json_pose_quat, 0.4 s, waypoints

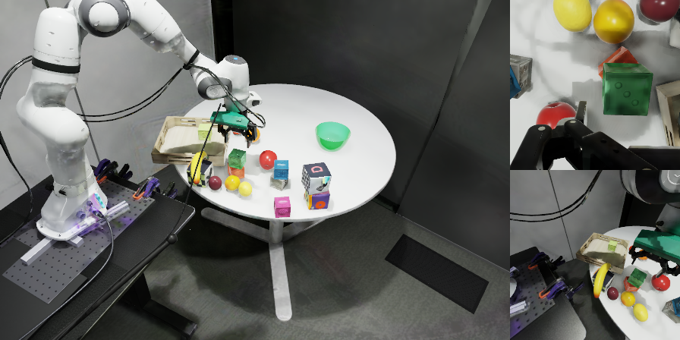R 468 -328 153, 0 0 -100, -13 99 0, 86. Camera -551 -917 1039, 68 34 -65, 46 -89 1
{"arm": {"position": [0.468, -0.328, 0.153], "rotation": [0.002, -0.063, 0.998, 0.002], "gripper": 0.086}}

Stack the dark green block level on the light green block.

{"arm": {"position": [0.466, -0.323, 0.088], "rotation": [0.000, -0.053, 0.999, 0.001]}}
